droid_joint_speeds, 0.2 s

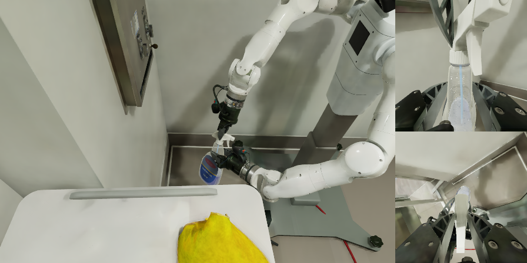R joints 13 -103 -54 -59 -143 10 -31, 514 147 -209, 22 31 -93, -40 -83 -37, 19. L joints 62 -47 -26 -53 -33 -40 -17, 540 167 -287, 68 -69 -24, -73 -59 -35, 40. Camera 598 825 651, 2 -63 -77, -100 -4 0

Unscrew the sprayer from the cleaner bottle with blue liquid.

[0.14, -0.15, -0.28, -0.06, -0.81, 0.56, 0.46, 1.00, 0.00, 0.01, 0.00, -0.03, 0.01, 0.04, 0.02, 1.00]
